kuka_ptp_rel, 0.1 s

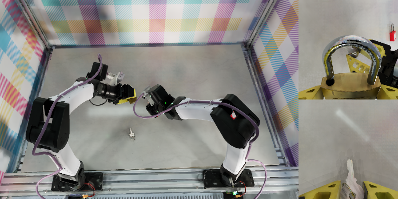R joints 46 105 58 -5 9 -3, 332 -6 50, 54 32 -78, 67 -73 16, 18. L joints -15 97 62 -26 45 -24, 335 92 118, 13 -77 -63, -10 -64 76, 47. Camera -174 22 948, 51 -1 -86, -2 -100 0

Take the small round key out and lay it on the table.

R: PTP_REL {A1 -0.46, A2 2.13, A3 0.87, A4 1.21, A5 -0.92, A6 0.32}
R: GRIP(0.0)
L: PTP_REL {A1 0.45, A2 -0.40, A3 -1.40, A4 2.37, A5 -0.03, A6 3.02}
L: GRIP(2.0)
